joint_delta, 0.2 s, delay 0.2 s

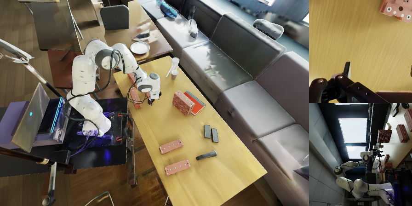R joints 47 27 -19 -136 23 161 57, 455 203 106, 2 0 -100, 77 64 1, 89. Camera 379 -481 1173, 6 53 -84, 100 -10 1

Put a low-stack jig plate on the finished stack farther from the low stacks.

R597526484537524466698499
